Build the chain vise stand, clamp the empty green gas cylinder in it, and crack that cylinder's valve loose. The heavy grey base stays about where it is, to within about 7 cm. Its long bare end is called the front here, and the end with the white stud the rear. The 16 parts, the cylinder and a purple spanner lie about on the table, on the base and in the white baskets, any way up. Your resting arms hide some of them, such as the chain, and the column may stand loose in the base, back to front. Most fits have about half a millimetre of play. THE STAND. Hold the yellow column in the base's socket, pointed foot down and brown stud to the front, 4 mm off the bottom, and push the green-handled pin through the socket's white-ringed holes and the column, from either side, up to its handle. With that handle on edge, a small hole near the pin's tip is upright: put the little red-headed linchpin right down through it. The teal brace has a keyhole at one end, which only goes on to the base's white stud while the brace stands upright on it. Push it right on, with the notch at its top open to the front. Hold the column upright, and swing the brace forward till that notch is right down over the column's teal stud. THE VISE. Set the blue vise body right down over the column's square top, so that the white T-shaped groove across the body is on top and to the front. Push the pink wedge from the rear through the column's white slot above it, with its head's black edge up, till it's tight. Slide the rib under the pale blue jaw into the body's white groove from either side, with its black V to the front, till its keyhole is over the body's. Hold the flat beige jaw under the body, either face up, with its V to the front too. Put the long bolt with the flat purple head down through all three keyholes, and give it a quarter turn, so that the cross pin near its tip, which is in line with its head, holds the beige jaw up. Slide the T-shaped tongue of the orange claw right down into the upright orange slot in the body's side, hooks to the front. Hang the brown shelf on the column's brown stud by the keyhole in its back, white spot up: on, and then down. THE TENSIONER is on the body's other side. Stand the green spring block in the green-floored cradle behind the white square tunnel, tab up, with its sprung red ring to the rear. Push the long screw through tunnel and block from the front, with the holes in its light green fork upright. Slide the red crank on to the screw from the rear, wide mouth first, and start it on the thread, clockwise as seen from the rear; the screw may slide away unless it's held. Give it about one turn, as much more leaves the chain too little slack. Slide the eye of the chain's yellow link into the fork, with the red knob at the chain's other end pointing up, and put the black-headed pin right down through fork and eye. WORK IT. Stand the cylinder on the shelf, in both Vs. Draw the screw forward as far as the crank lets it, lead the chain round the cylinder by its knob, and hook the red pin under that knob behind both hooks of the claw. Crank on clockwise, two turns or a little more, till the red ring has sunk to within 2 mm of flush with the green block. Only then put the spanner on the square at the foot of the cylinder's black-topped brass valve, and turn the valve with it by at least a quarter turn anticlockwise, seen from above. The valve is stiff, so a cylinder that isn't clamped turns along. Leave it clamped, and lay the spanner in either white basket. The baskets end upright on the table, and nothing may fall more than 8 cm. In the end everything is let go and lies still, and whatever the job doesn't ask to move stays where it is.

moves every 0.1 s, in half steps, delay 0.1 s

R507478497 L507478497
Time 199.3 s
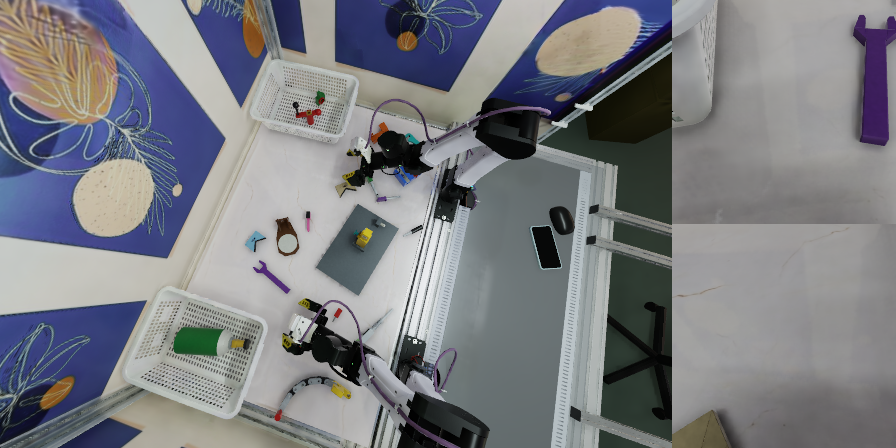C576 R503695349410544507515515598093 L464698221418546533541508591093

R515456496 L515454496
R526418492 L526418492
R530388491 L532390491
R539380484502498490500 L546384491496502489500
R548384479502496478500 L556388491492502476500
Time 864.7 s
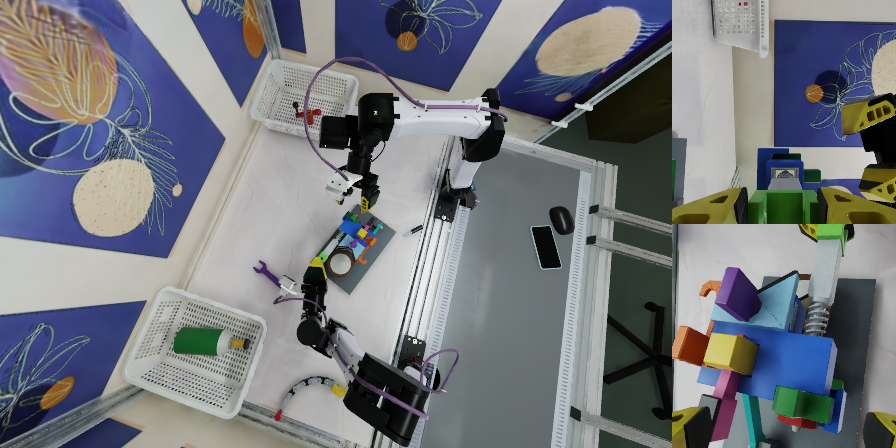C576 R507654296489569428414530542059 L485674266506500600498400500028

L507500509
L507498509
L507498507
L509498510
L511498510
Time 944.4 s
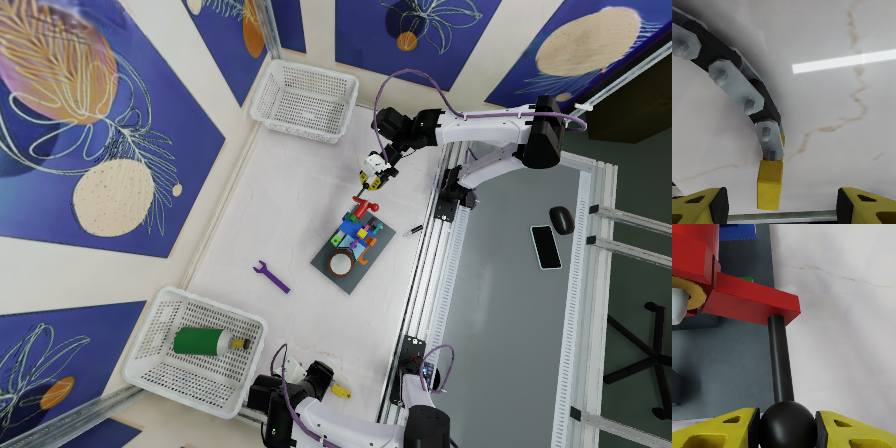C576 R519679321445560442427499568021 L489689181520597483548506588045

L565510450484510459500
L567510450484510459500
L567508452484510459500
L564506456486508461500
L561502461488506464500
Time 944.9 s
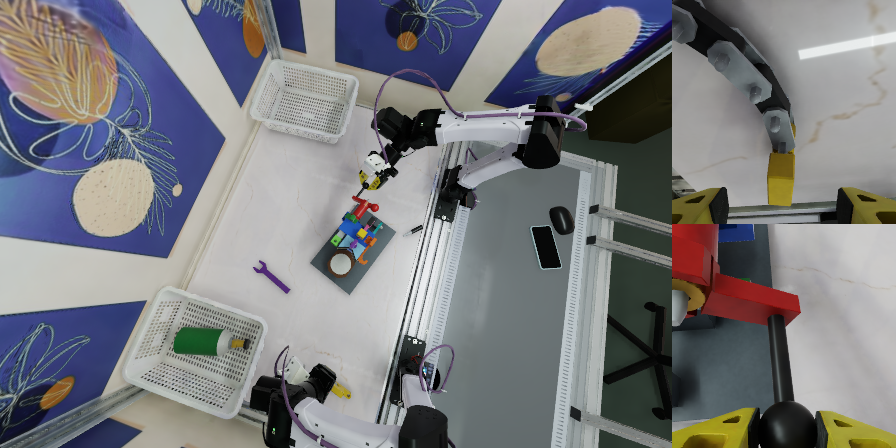C576 R519679321444560442427498568021 L491691178523595479551506586045

L558500465487504466500
L558500465487504466500
L558500467487504466500
L558500467487504466500
L553498472491502470500
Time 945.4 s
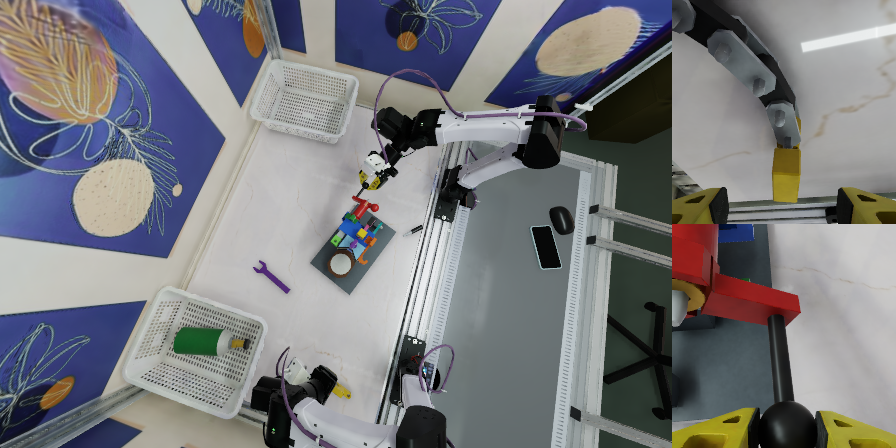C576 R519678321444560442427498568021 L492692176527594477552506585045

L542492480494502477500
L530490489497502483500
L521492497498502489500
L512494500499500494500
L506498501
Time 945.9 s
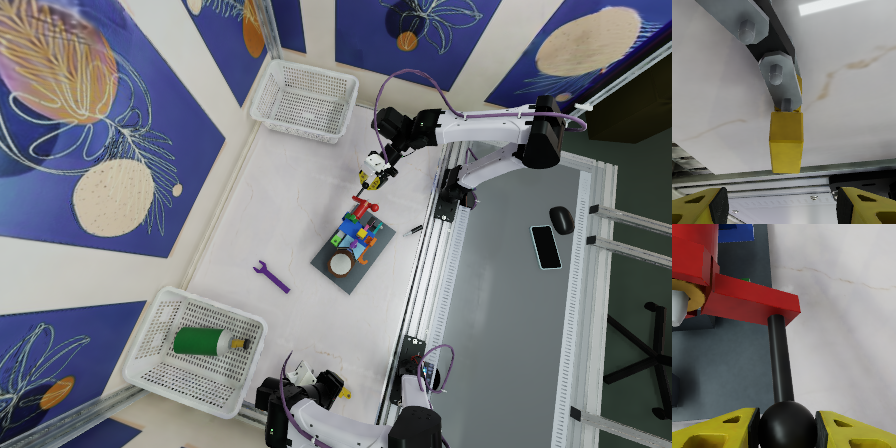C576 R519678321444560442427498568021 L498691173536589473554503584045

hold
hold
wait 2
R502500500498500500532
R502500500498500500532
R500500498498500500525
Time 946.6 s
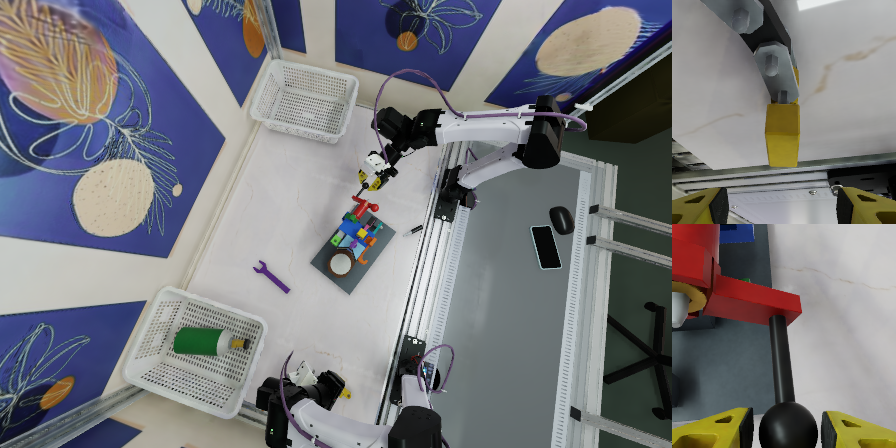C576 R519678321444559442427498568038 L498691173537589473554503584045

hold
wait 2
R511492510 L500520500499500496500
R521480522 L500538498496500489500
R526464529503502496500 L503548496494500487500
R526446527503504492500 L499550494493500491500
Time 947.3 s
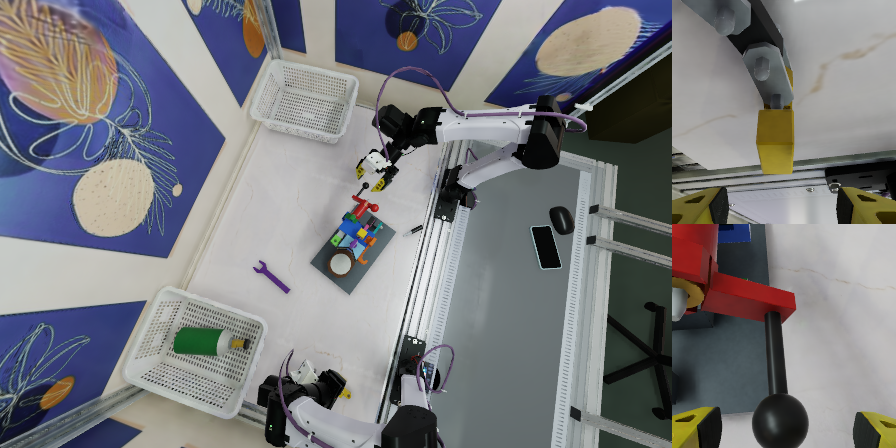C576 R519677324443559442428498569051 L500694173543586473554500584045

R522428514507508485500 L498542489494500501500
R523420508509516479500 L496536489495500507500
R524446504508516477500 L491526490496500510500
R533452499509524467500 L485516493496502510500
R537454494509528457500 L481508493496500512500
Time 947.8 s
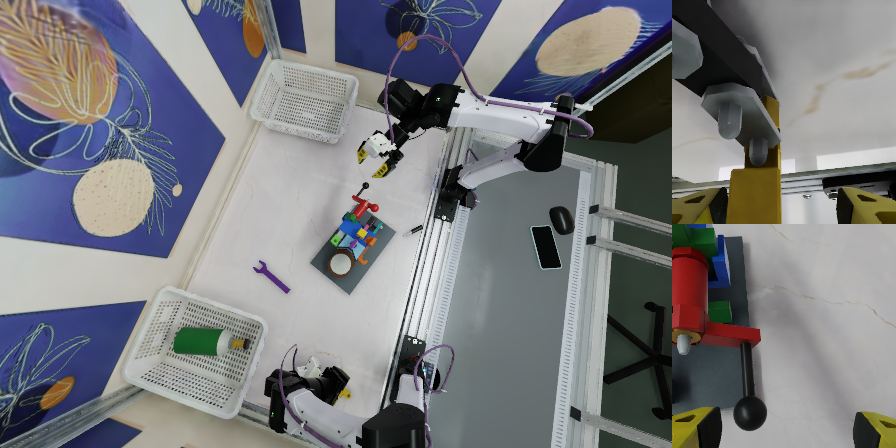C576 R518661328440561448431494572051 L503700172548583471554498584045

R535462496510526461500 L483506493496500510500
R551466488513532458500 L485504493497500508500
R568484479515536448500 L487504494497500508500
R588492468517536448500 L488502496497500506460
R600494472522534453500 L492502497499500506460
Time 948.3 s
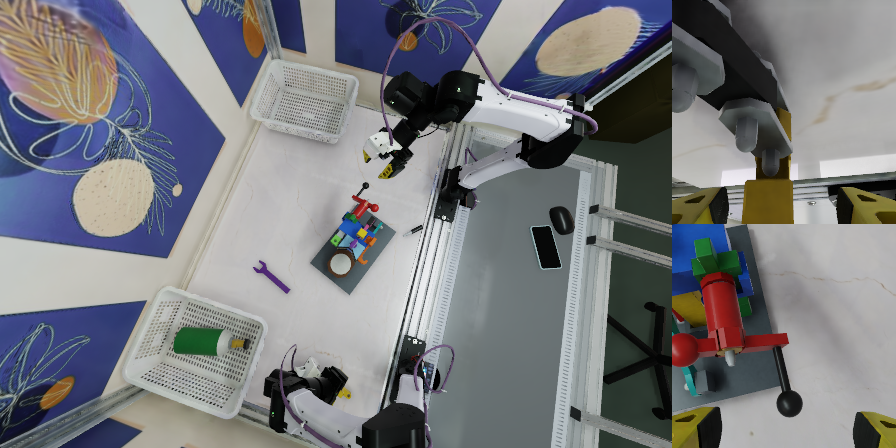C576 R522651322448574458438501579051 L502701172545584470555500584034

R606508481524534455500 L494500497499500504478
R607522487527530462478 L496500499500500502486
R605530493528528468478 L496500499500500502486
R606536497531526473488 L496500499500500502486
R584538510526524476500
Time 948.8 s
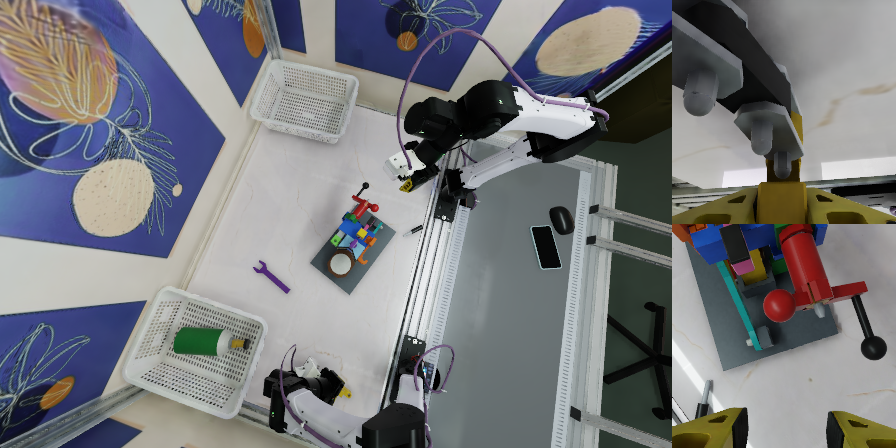C576 R539649311458586470444502583030 L501701172545584470555501584016

R573554514526524476500
R567568513528524478500
R572578504532520481500
R557556511526518488500
R538558514524522490500
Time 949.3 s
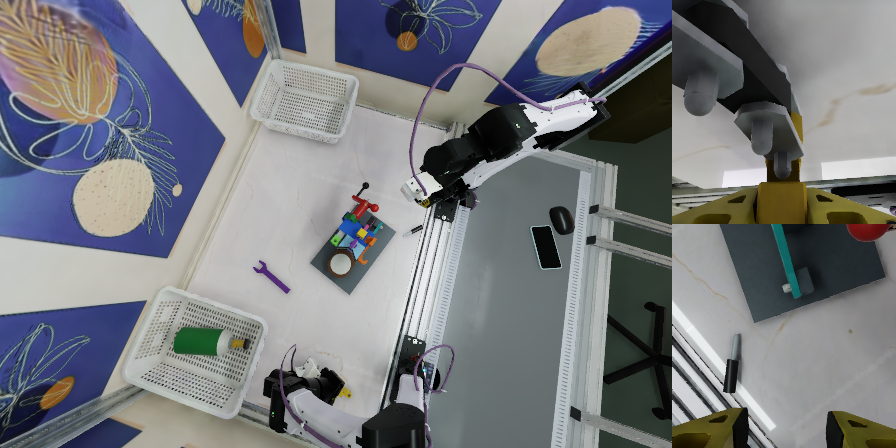C576 R553658305468592479445500583030 L501701172545584470555501584016

R525568510522522489500
R527584498525518486500
R512564500519516493500
R499562496517518495500
R492570489515518494500
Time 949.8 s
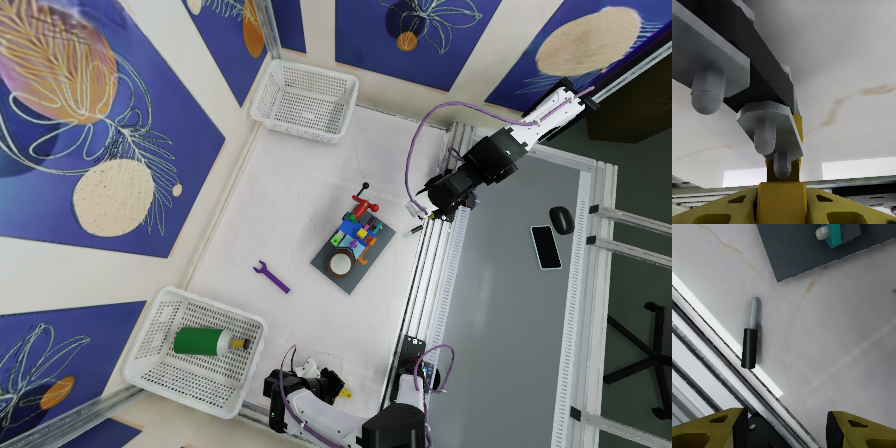C576 R560670301477597487448499585030 L501701171544584470555501583016

R495586481516516488500
R494568489513514492500
R493564491511514494500
R498558489509512493500
R504564490512510490500
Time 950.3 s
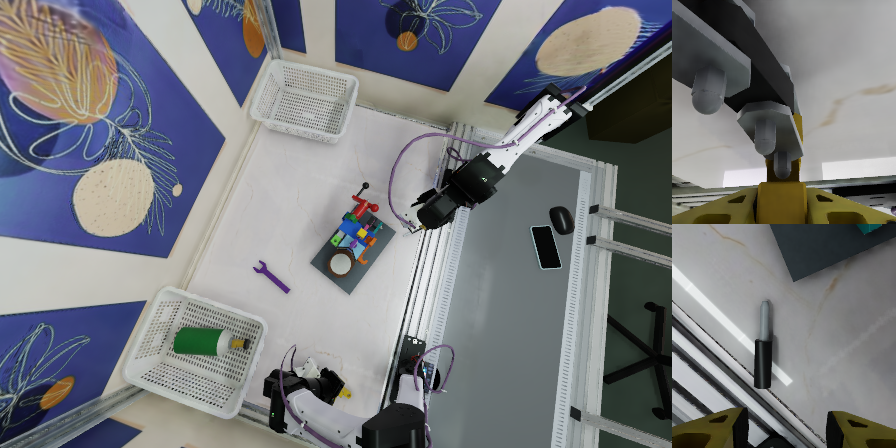C576 R560682296485598492452500588030 L501701171544584470555501583016

R505560495512510490500
R504546499509510493500
R506540503509508493500
R507536505509508493500
R509536510511506492500
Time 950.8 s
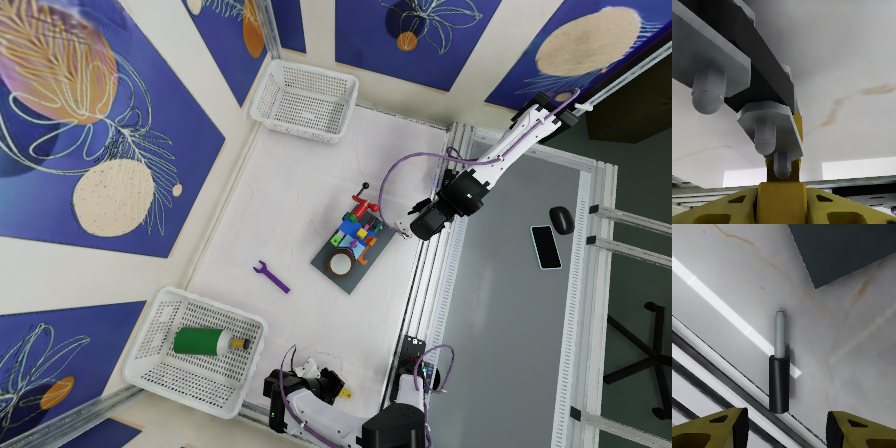C576 R560690293490599493455502589030 L501701171544584470555501583016

R510534512511506494500
R512532512511506494500
R512532512513506494500
R514534512513504492500
R512530516513504494500
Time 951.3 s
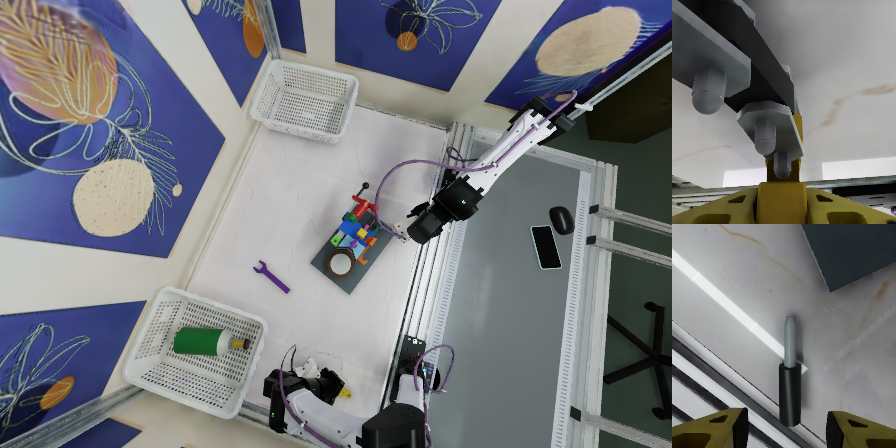C576 R561694291493599493456503590030 L501701171544584470555501583016

R511524520513504496500
R509518520513504496500
R509516520513504496500
R509516520513504496500
R509514522512502498500
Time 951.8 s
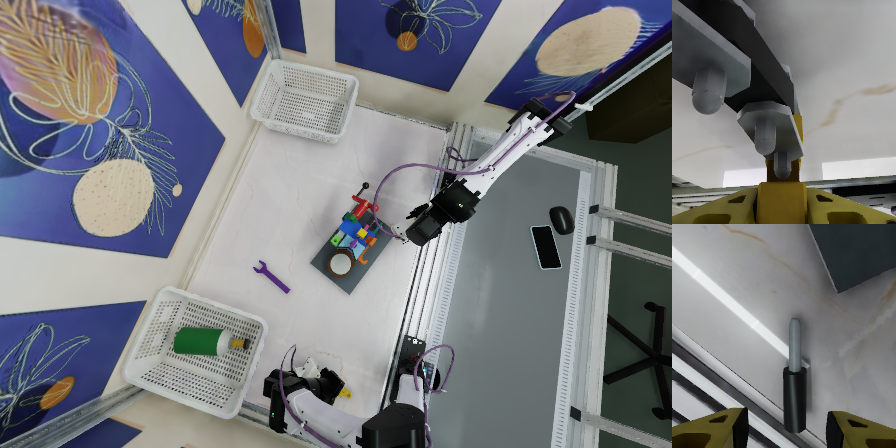C576 R561696291494600494457503590030 L501701171544584470555501583016

R509514520512502498500
R505510517510502500500
R500504512508502501500
R498502510
R501500508
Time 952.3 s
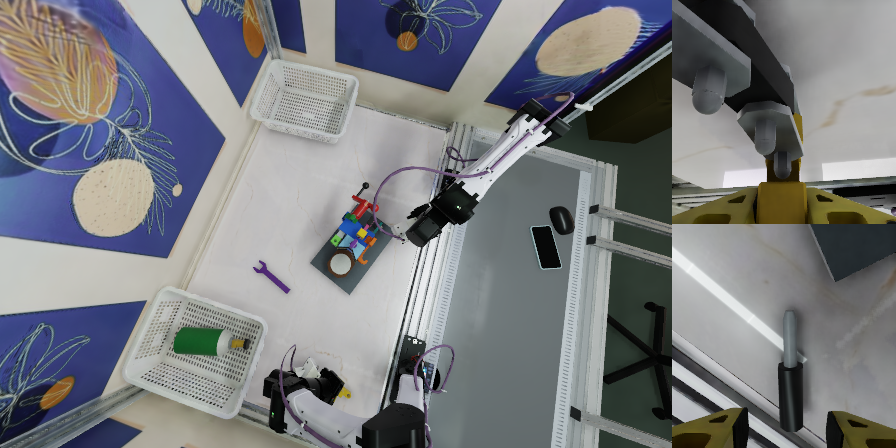C576 R562697292495600497458501591030 L501701171544584470555501583016

R501500506
R503500505
R503500505
R504500503
R504500503
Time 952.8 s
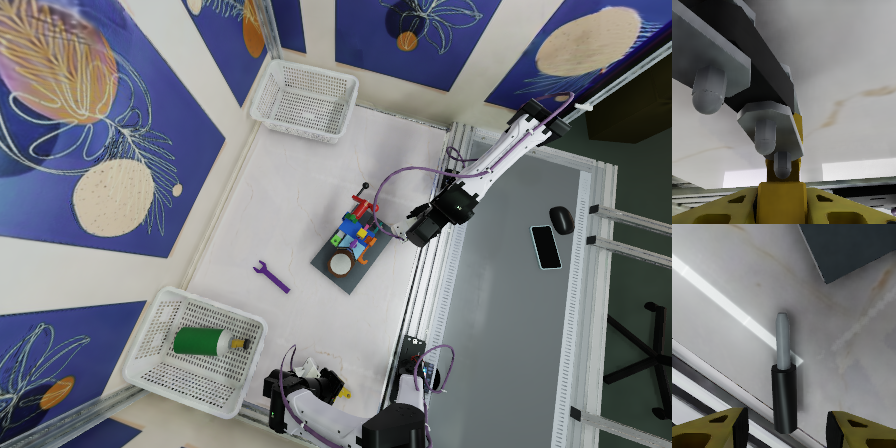C576 R562697293494600498459500591030 L501701171544584470555501583016

R504500503
R504500503
hold
hold
hold
hold
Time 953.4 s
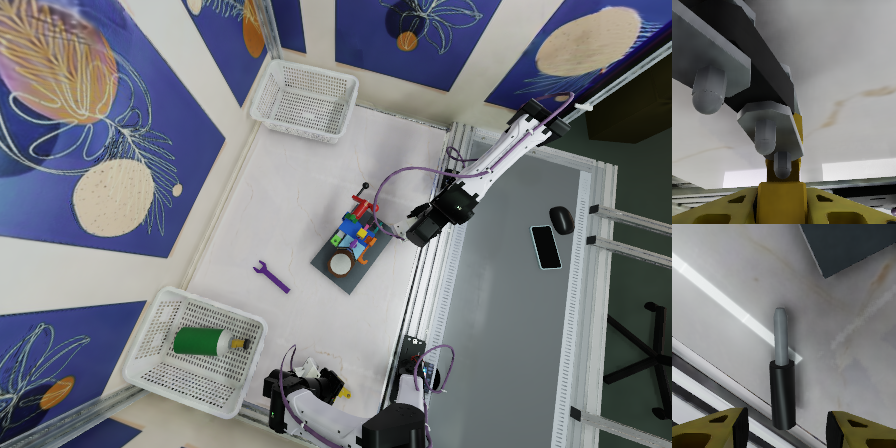C576 R562697293495600498459499591030 L501701171544584470555501583016

R493518493501498494500
R487534490502496490500
R486532488502496490500
R481530481497494495500
R478528476492496499500
R478526476492496499500
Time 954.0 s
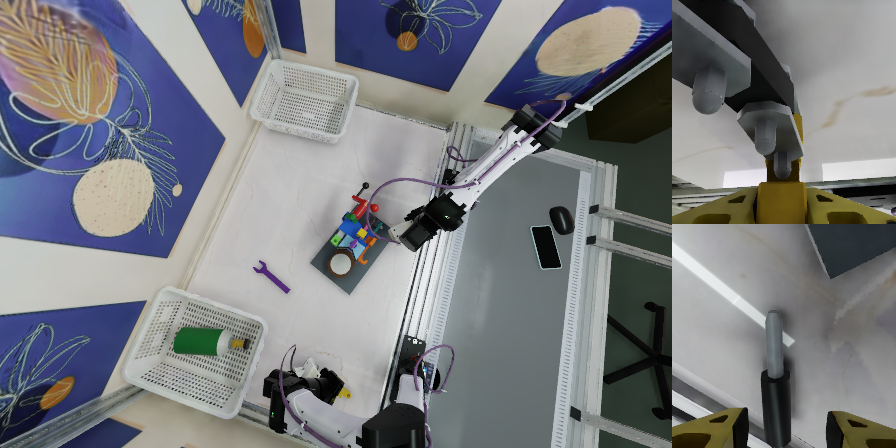C576 R562703294501600505457496590030 L501701171544584470555501583016

R481526479490496498500
R485522481490498500500
R487520482490498500500
R487514482490498500500
R489516482489498502500
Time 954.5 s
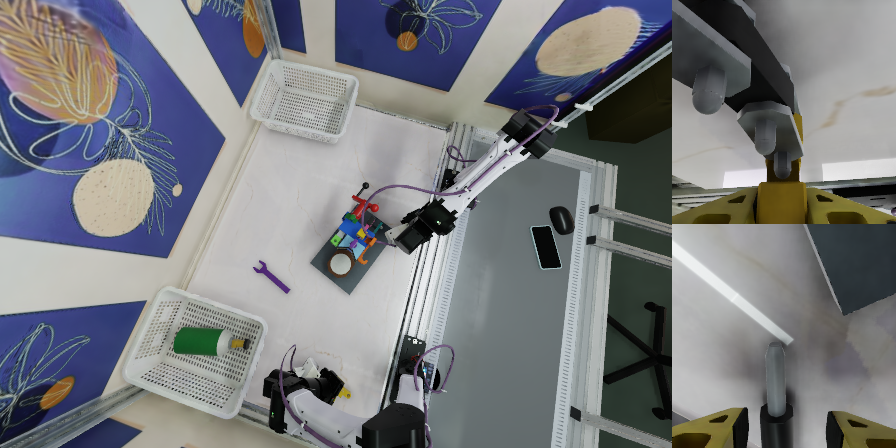C576 R561707293503600506456496590030 L501701171544584470555501583016

R488518484489498502500
R490520486489498502500
R488516484489498502500
R488510484489500502500
R489506482489500502500
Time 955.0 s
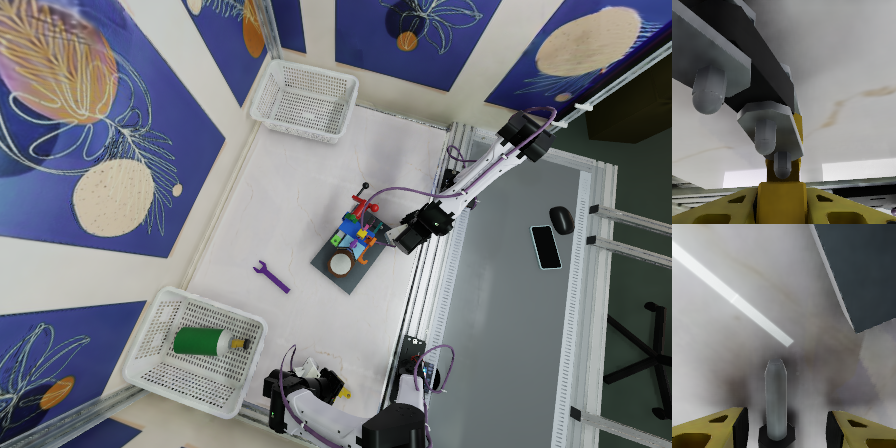C576 R561710293503600506456496589030 L501701171544584470555501583016

R488504484492500501500
R490504486492500501500
R490504486492500501500
R490502484490500500500
R492500487492500501500
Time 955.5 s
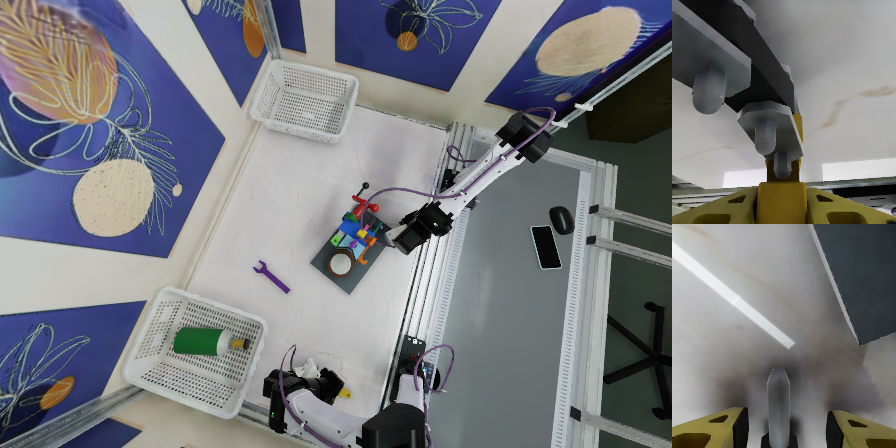C576 R561711292503600505456497590030 L501701171544584470555501583016

R493500491
R497500493
R499500496
hold
R498498500500498500470
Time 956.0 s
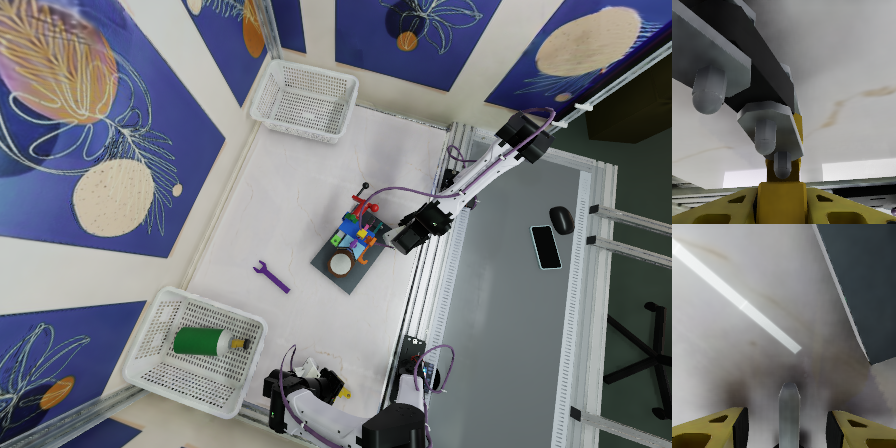C576 R560711291503600502456500590030 L501701171544584470555501583016

R498498500500498500470
R500498500500500500489
R498498500500500500494
R498498500500500500494
R498498500500500500494
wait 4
R502482500
R504464499
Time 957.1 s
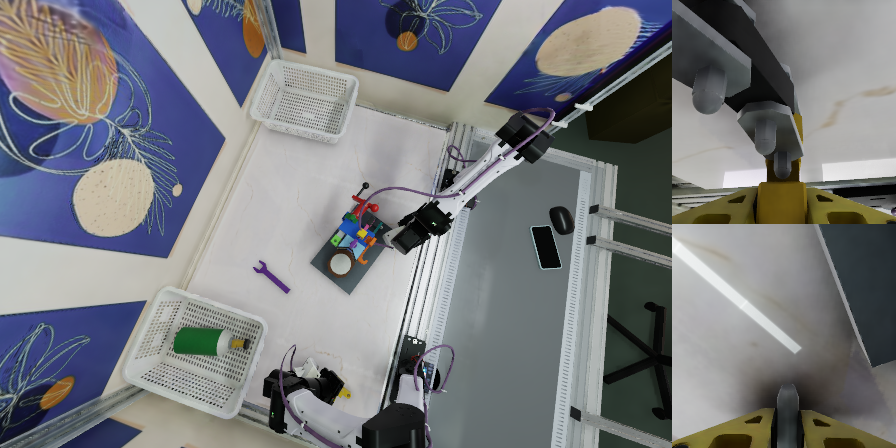C576 R560711291503600501455500589007 L501701171544584470555501583016

R511448506498508500494
R520438515496514497494
R532426528493526495494
R537420534491538490494
R540416539488546488494
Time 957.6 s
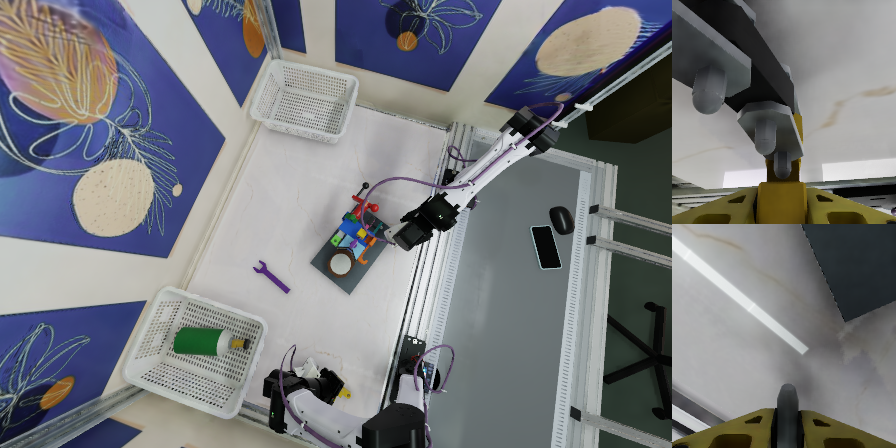C576 R560702291502600498460503592007 L501701171544584470555501583016

R544416540486550486494
R541422537484552487494
R537426532484554487494
R524436526484554487493
R512442524482554489494
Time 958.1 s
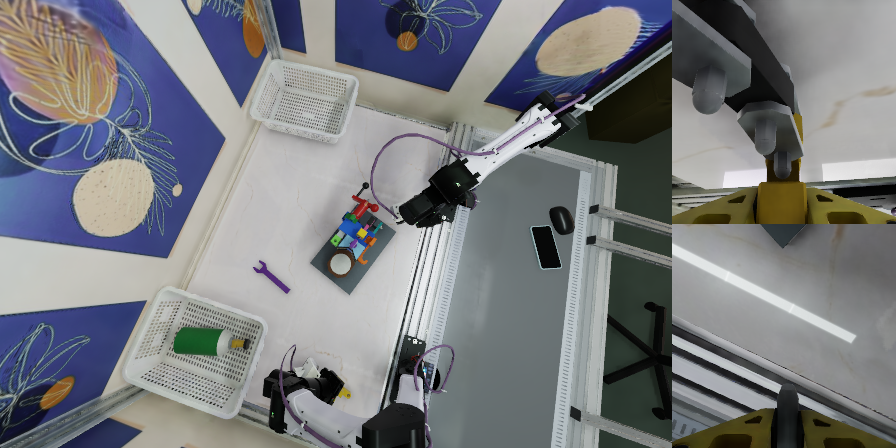C576 R563688298503599486490514598007 L501701171544584470555501583016

R498452524483554493494
R490456525483554495494
R479462529484554497494
R472466532484554499494
R469472542488552500494
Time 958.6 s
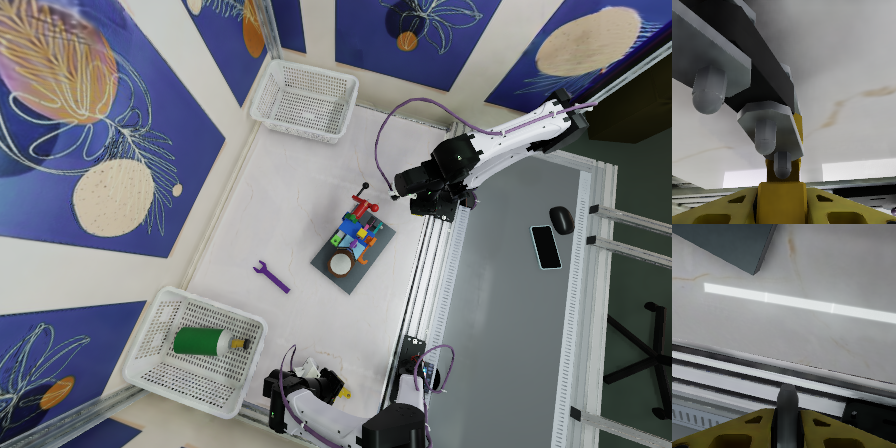C576 R558681305499597477525523594007 L501701171544584470555501583016

R468478545490552500494
R471488552494552499494
R473498556496552497493
R474510561499552496494
R471516564501552496493
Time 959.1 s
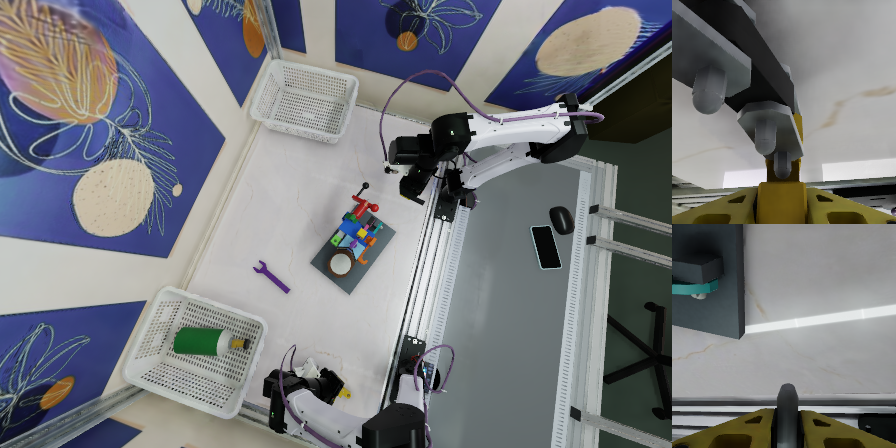C576 R551679317491597475556525579007 L501701171544584470555501583016

R473526568505552495494
R474538573507552493494
R480550576511550492493
R487560577514550488493
R493548558511536492494
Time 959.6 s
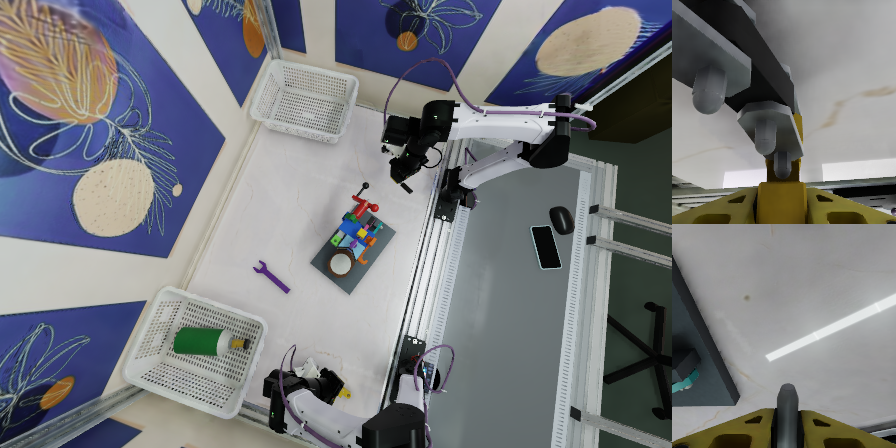C576 R547684331489597480580520556007 L501701171544584470555501583016

R497552556512536490494
R498558561514538490494
R503554553514534490493
R507560554514534488494
R508558552514534490494
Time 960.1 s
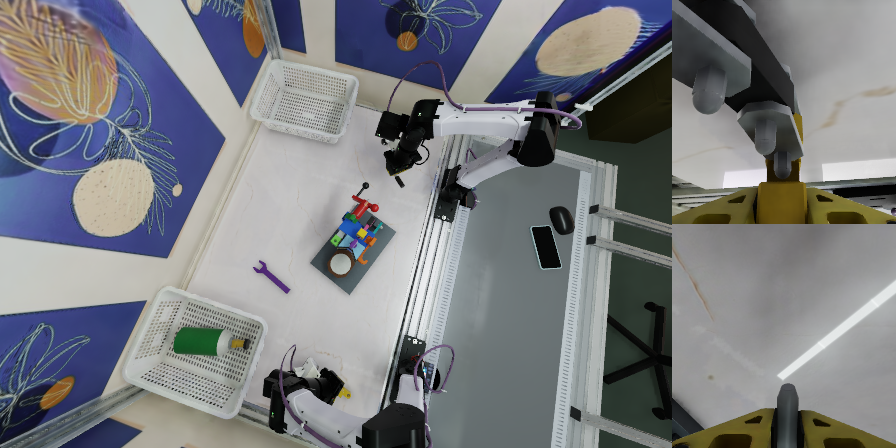C576 R546694341493599486592512538007 L501701171544584470555501583016

R507550544514528490493
R510548540512526490494
R508542536513522492494
R511538532511522494494
R514538525509518493494
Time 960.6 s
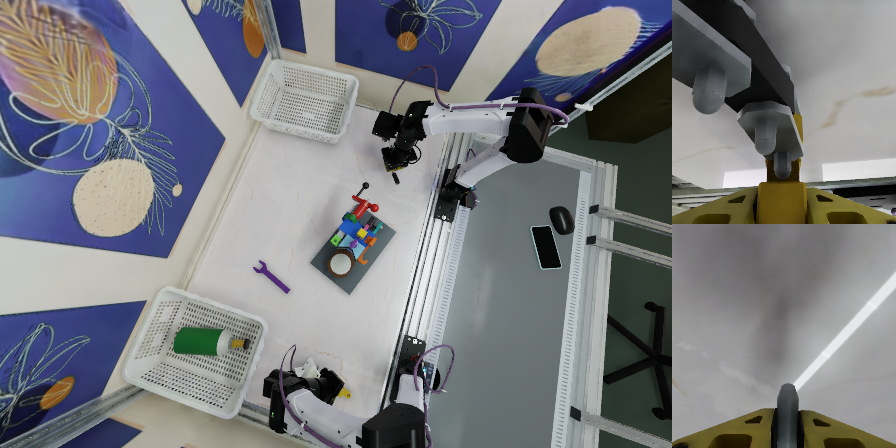C576 R547702348497600491597505525007 L501701171544584470555501583016

R513534520509516493494
R513532518509514493493
R512528514507512493494
R512526512507508495493
R511528508507506495494
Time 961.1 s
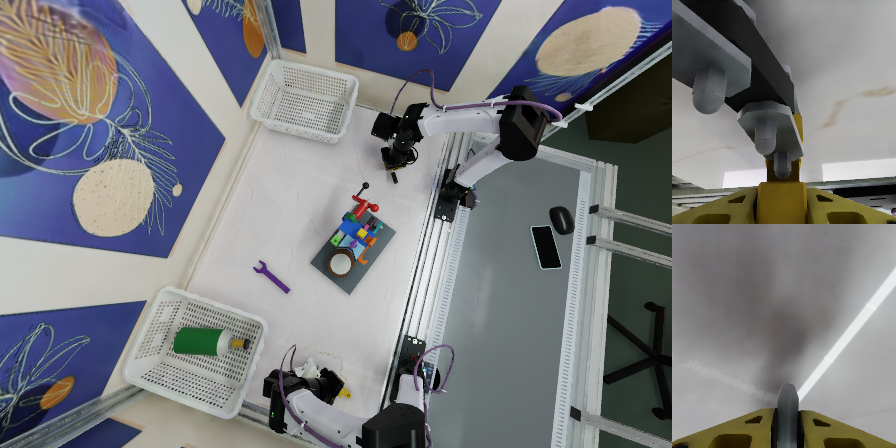C576 R548706351498600493598503519007 L501701171544584470555501583016

R513530506507506495493
R512530504505506495494
R511522506505506497493
R512516504505504497493
R512512504505504497494
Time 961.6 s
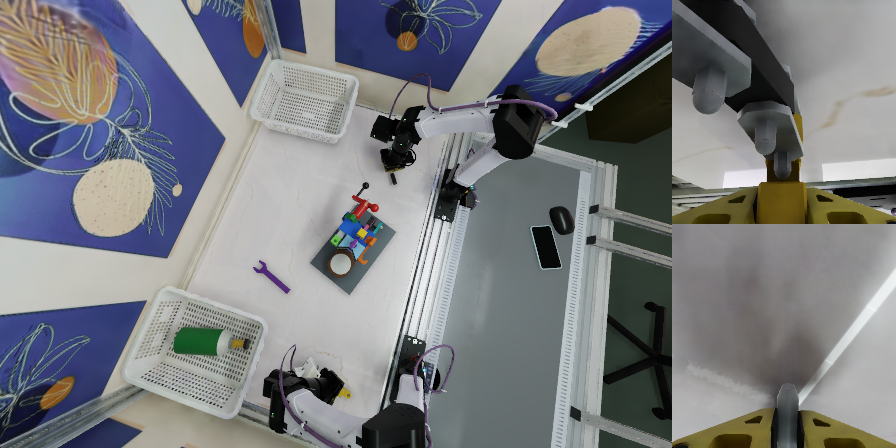C576 R548709351499600493598503518007 L501701171544584470555501583016

R512510502505504497493
R514510502505504495493
R514510502505504495494
R512508502505504497493
R506504503
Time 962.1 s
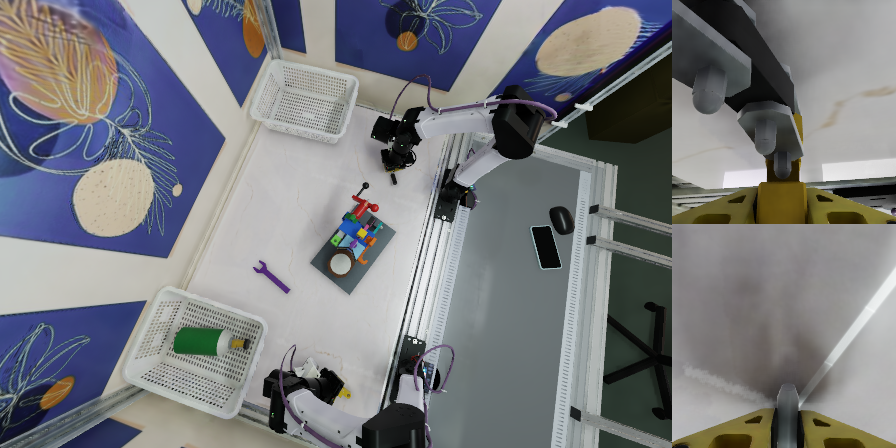C576 R549710351500600494598501517007 L501701171544584470555501583016

hold
hold
hold
hold
hold
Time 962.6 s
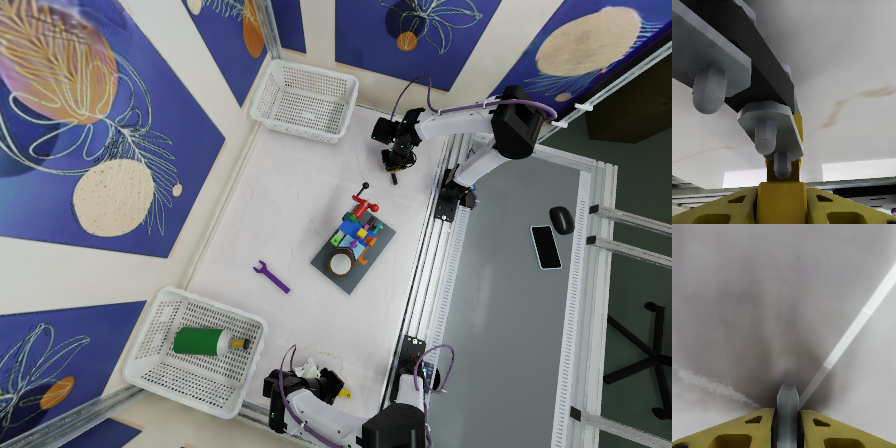C576 R549711352500600495599500516007 L501701171544584470555501583016

R500498500500500500528
R500498500500500500528
R500498500500500500520
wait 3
R500472498
R502448498
R504440499500484498500
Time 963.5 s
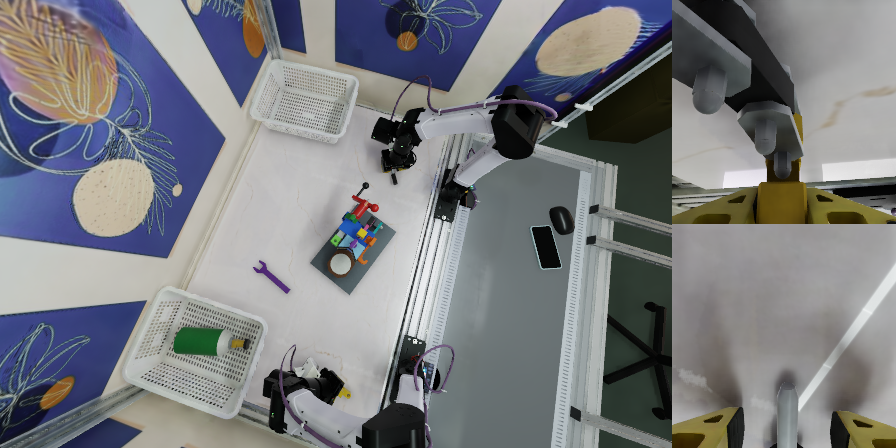C576 R549710352500600496599501516033 L501701171544584470555501583016

R506442499501468494500
R517464495500454488500
R524480492499444482500
R522486489499438482508
R518488491501436484508
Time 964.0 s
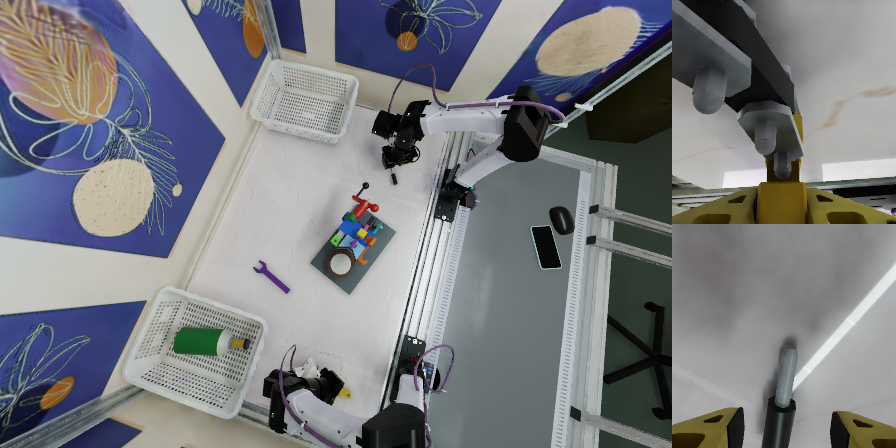C576 R549703352502600498595499533035 L501701171544584470555501583016

R515490492501436484505
R517494495501436482500
R515492496501438482500
R515494496501438482500
R515494496499436480500
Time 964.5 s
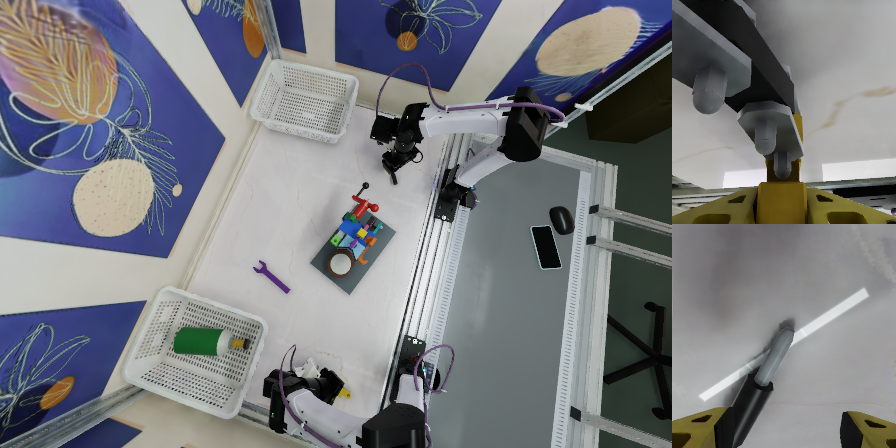C576 R551701351508600502578492563041 L501701171544584470555501583016

R515496496499436480500
R513494496499436480500
R513494496499436480500
R511494496501438480500
R511494496501438480500
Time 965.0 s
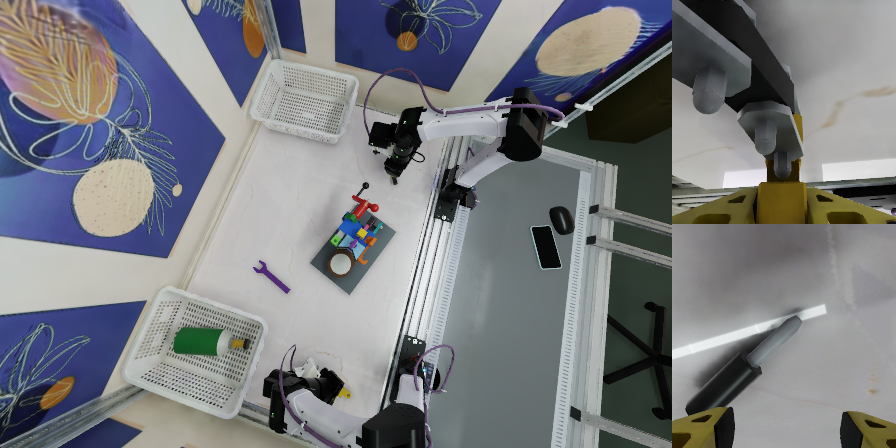C576 R552701350513599508550486585041 L501701171544584470555501583016

R511494494501438480500
R513494494499438480500
R513494494499438480500
R515494494502438478500
R515494492502436478500
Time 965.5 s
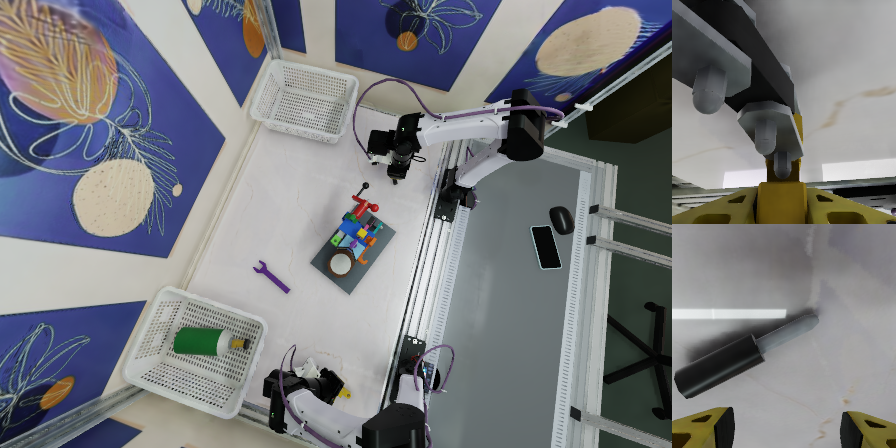C576 R552700349515598515517482597041 L501701171544584470555501583016

R516496490502436478500
R518496491502438478500
R520496491502438478500
R522496491502438478500
R520494489501438480500
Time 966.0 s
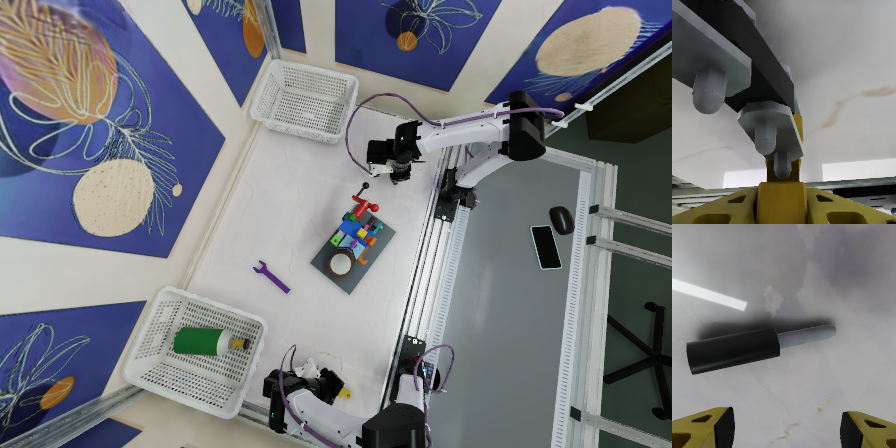C576 R551700347515596523481480596041 L501701171544584470555501583016

R518492489503438480500
R516494488503438480500
R516494490503440480500
R516496490503440480500
R514494490503440480500
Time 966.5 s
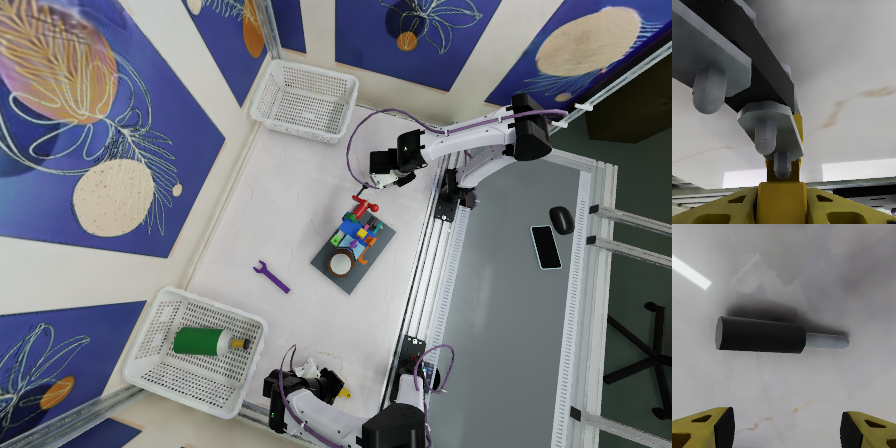C576 R551699344513594530448481583041 L501701171544584470555501583016

R512494488503438482500
R508496487503438482500
R508496487503438482500
R504496488505438483500
R504496488505440485500
